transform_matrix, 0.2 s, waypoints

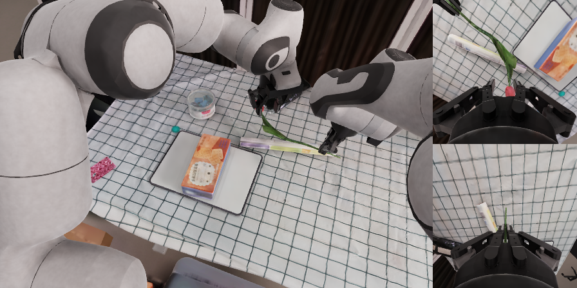R 576 -80 117, 0 17 -98, -100 4 1, 5. L 638 109 137, 1 -1 -100, -62 78 -1, 45. Camera -3 0 795, 55 24 -80, 40 -92 -1
right matrix: -0.039 -0.999 -0.003 0.576 -0.984 0.038 0.175 -0.080 -0.174 0.010 -0.985 0.117; gripper: 0.005
left matrix: -0.784 -0.621 0.009 0.638 -0.621 0.784 -0.005 0.109 -0.004 -0.010 -1.000 0.137; gripper: 0.045

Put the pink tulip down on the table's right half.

right matrix: -0.045 -0.999 0.005 0.578 -0.984 0.046 0.174 -0.083 -0.174 0.003 -0.985 0.117; gripper: 0.000
left matrix: -0.760 -0.650 -0.001 0.629 -0.650 0.760 -0.001 0.123 0.001 0.000 -1.000 0.170; gripper: 0.076
